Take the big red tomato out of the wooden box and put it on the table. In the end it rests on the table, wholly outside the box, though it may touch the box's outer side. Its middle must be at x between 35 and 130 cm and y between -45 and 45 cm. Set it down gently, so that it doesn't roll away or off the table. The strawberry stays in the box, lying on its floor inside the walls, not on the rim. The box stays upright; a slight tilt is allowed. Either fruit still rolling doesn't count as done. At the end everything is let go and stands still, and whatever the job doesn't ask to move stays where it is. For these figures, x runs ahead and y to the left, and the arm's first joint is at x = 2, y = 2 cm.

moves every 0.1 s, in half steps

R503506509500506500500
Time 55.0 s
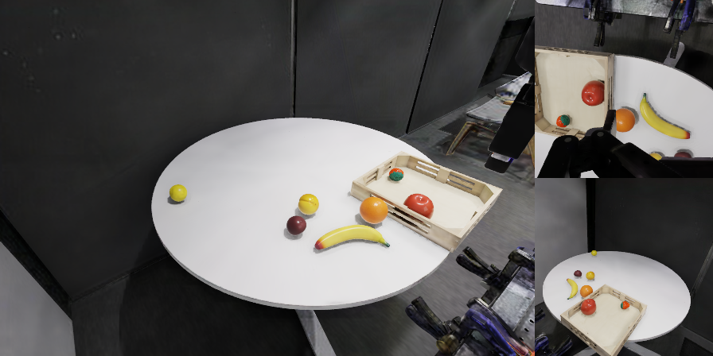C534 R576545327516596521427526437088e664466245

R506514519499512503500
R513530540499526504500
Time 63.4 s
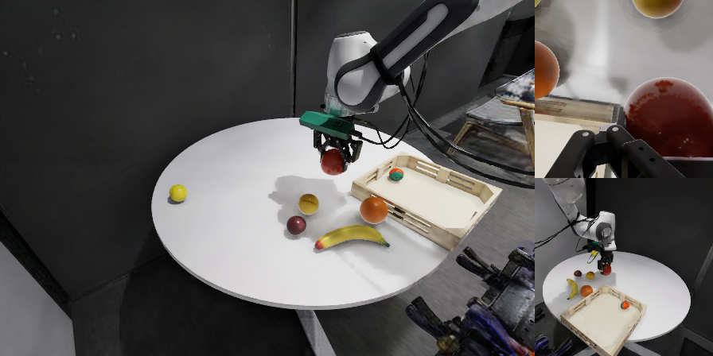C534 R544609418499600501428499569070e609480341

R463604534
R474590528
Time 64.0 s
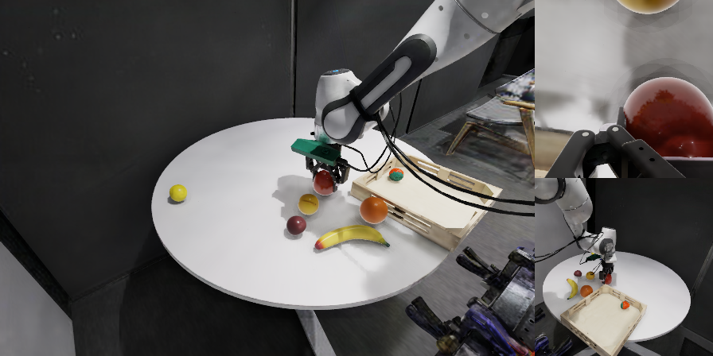C534 R540628421501600500428500569070e603493348

R492510509
R494504506
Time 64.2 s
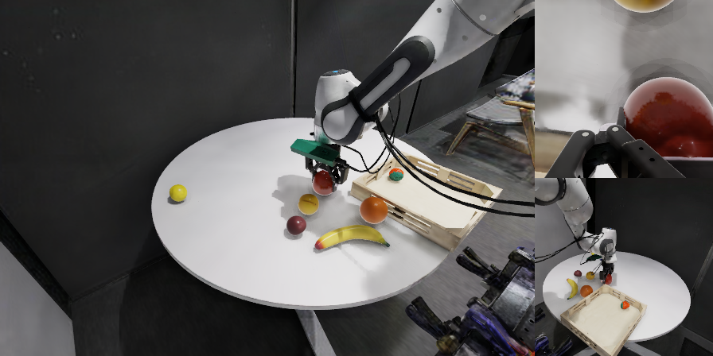C534 R540628421501600500428500569070e603494349

R495504504
R495504504
R495504504
R497504503
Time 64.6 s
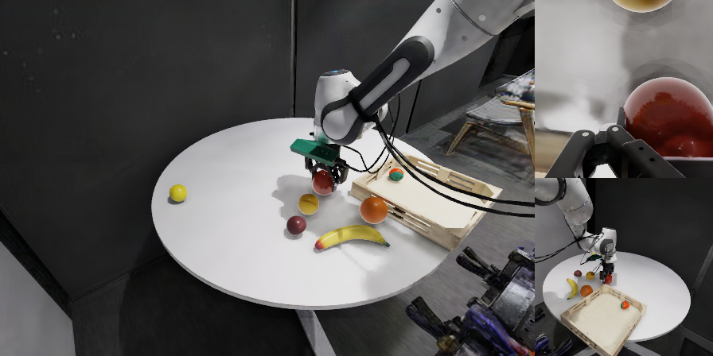C534 R540628422500600500428500569070e603494349

R497504503
R498504501
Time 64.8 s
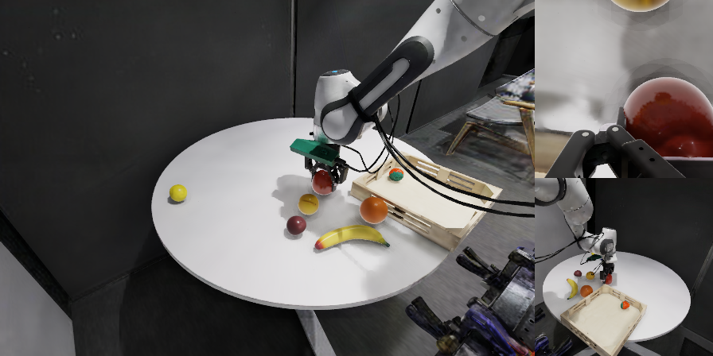C534 R540628422500600501428500569070e603494349

R498504501
R498504501
R499504498
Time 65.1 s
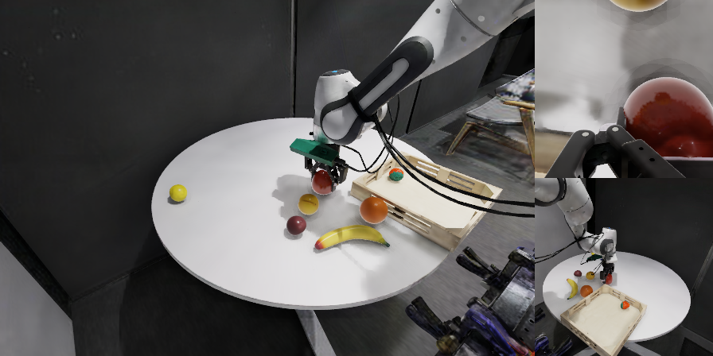C534 R540628422500600501428500569070e603494349

R499504498498500501518
R499504498498500501518
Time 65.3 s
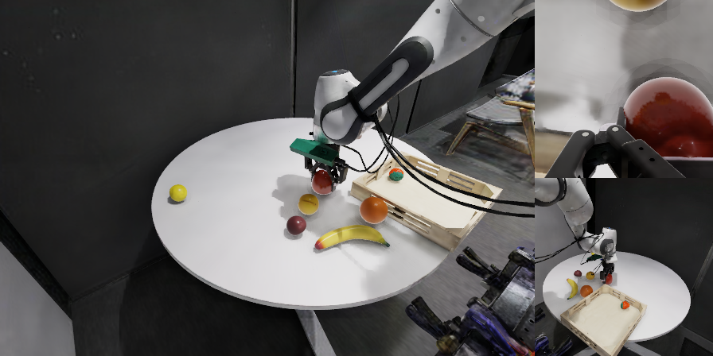C534 R540628422500600501428500569074e603495349

R499504498498500501518
R499502498498500501512
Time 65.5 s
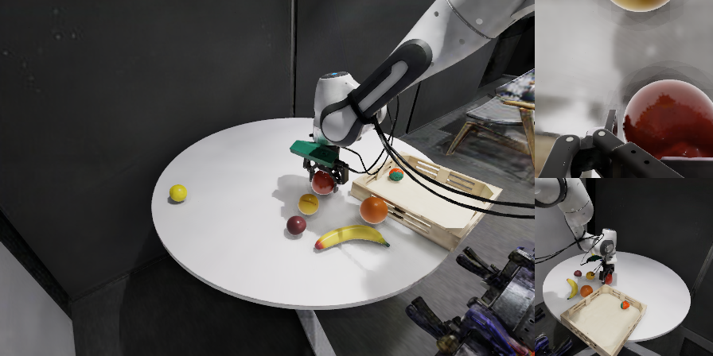C534 R540630422500600500428500569087e603495349

R498494501
R499488503
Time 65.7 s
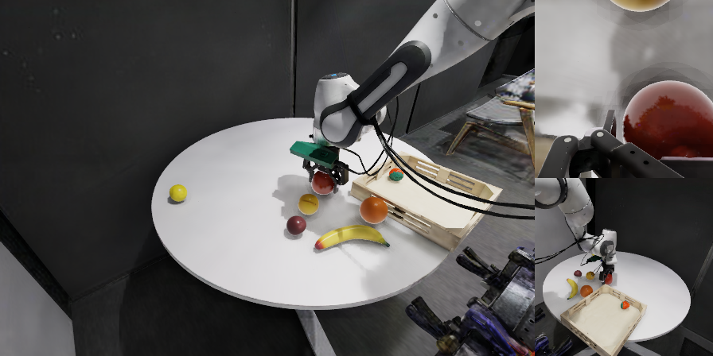C534 R540630422500600500428500569088e603496349

R500488500
R501490497
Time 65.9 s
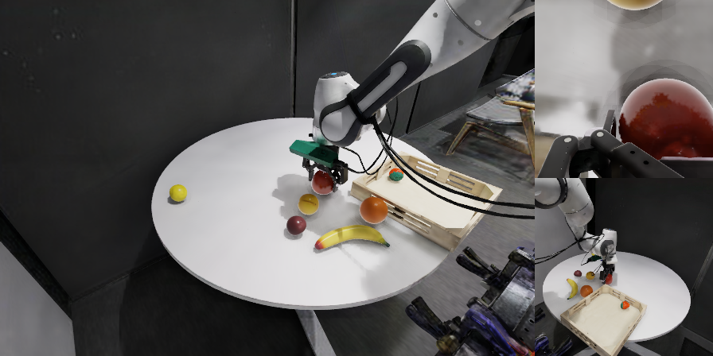C534 R539630423500600501428500569088e603496349

R503494495
R502494493
R502494493
R502494493
R506474492
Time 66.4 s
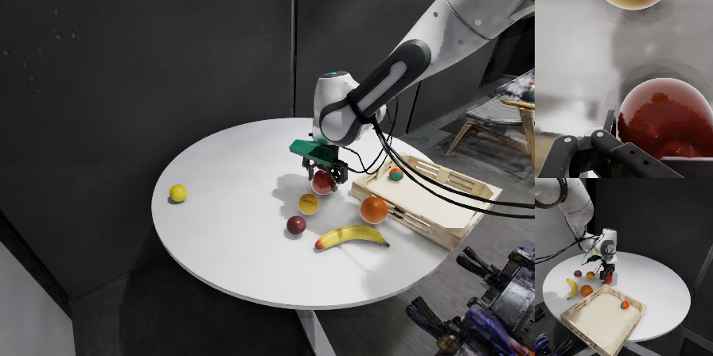C534 R539629423500600501428499569088e603495349

R509456489
R510418486
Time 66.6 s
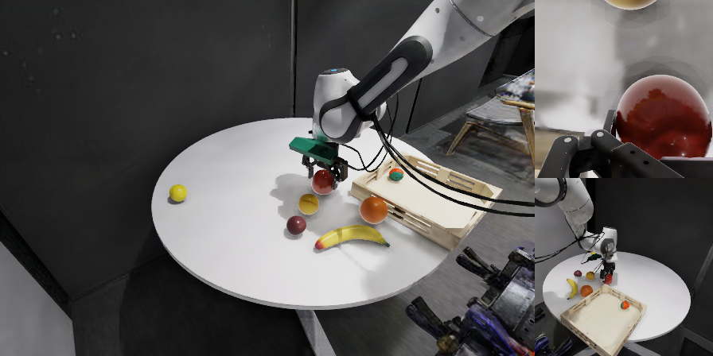C534 R539626423500600501428499570088e603494348

R509386484
R511368484
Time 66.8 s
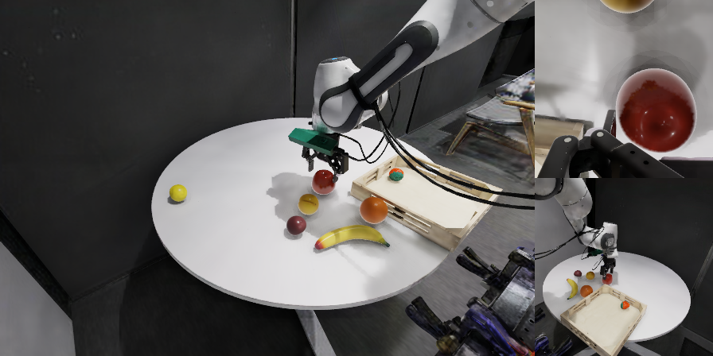C534 R539618424500600501429499570088e604490346

R513362483
R514406480
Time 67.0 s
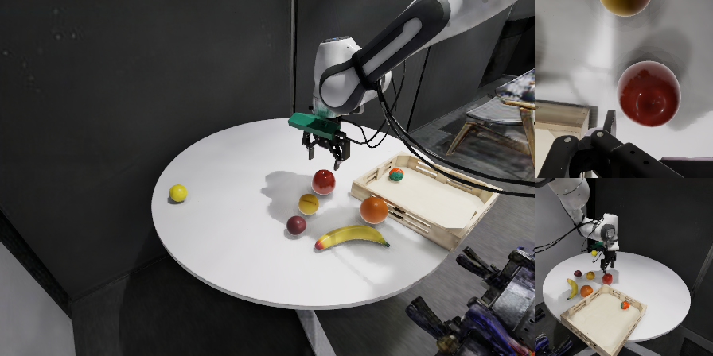C534 R539608424500600501429499570088e606484343

R514450480
R513488483
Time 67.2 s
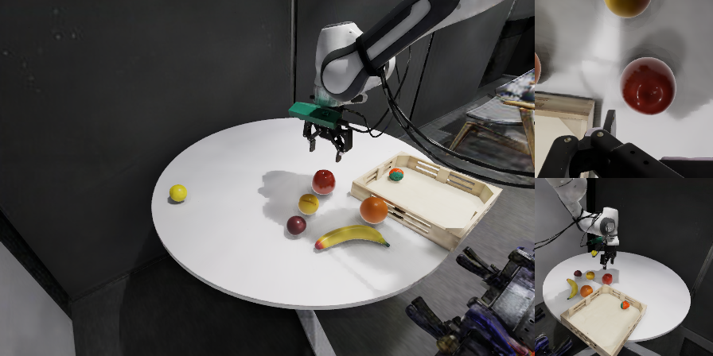C534 R539602423500600502429499570088e607481341

R510508486
R509512489
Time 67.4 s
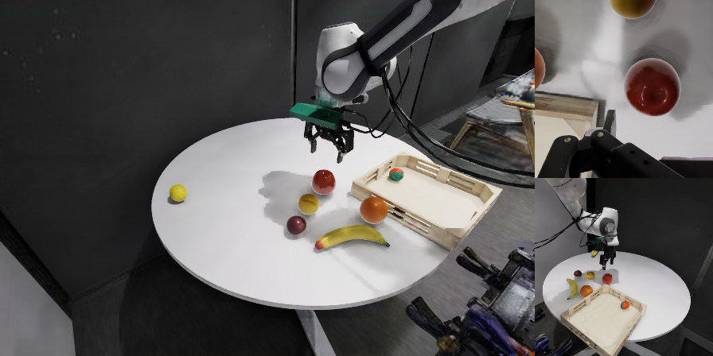C534 R540603422501600501428500570088e607481341

R504506494
hold
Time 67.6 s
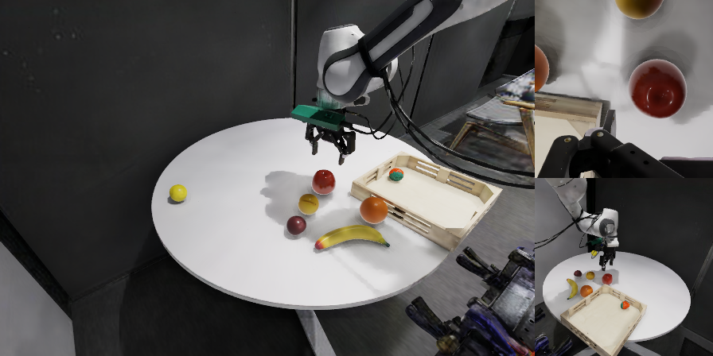C534 R541604421501600499428501569088e608481341

R496498501
R496498501
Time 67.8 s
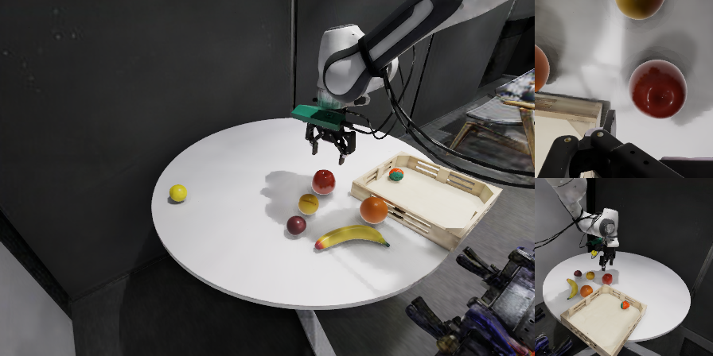C534 R541604421500600499428501569088e608481341

R496498501
R497498503
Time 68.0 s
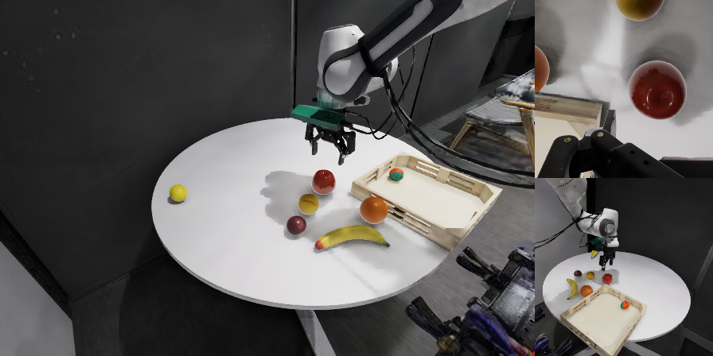C534 R540604421500600499428501569088e608481341

R499498503
R499498503
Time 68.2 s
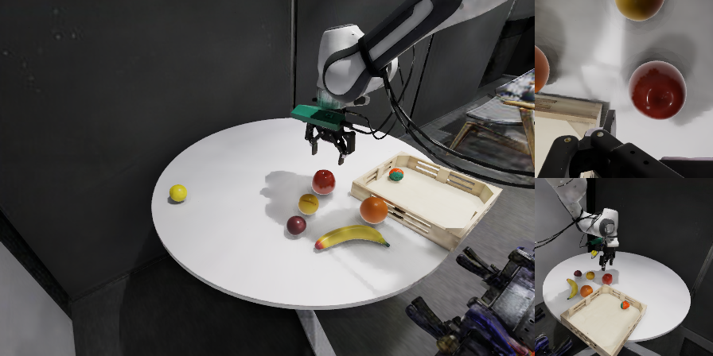C534 R540604421500600499428501569088e608481341

R499498503
hold
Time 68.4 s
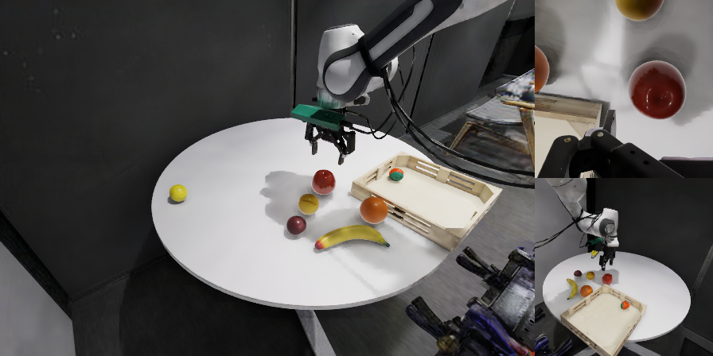C534 R540604421500600499428501569088e608481341

hold
hold
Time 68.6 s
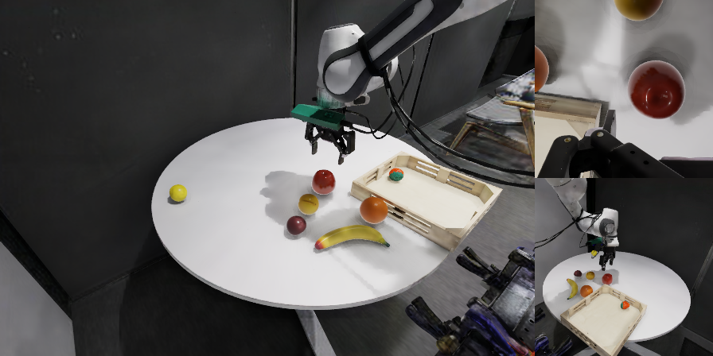C534 R540604421500600499428500569088e608481341

hold
hold
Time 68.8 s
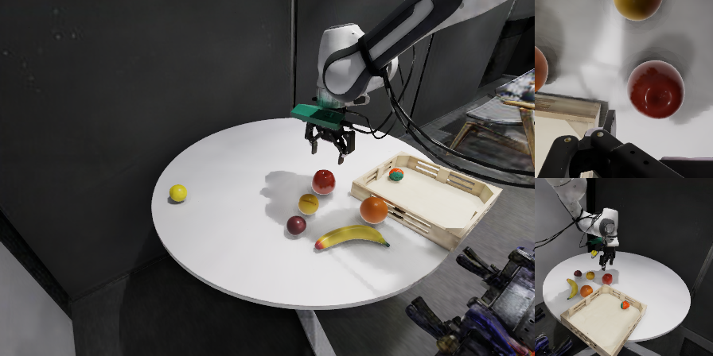C534 R540604421500600500428500569088e608481341

hold
hold
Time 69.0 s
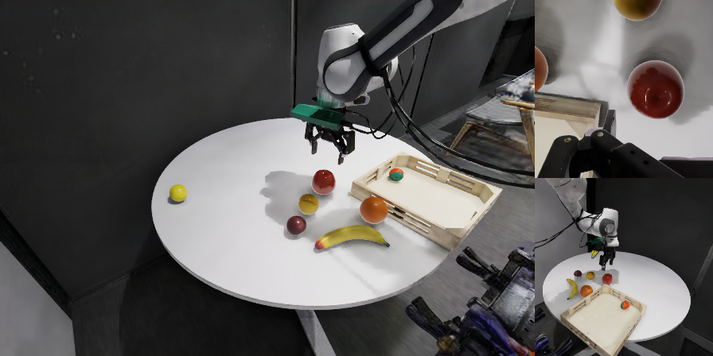C534 R540604421500600500428500569088e608481341

done
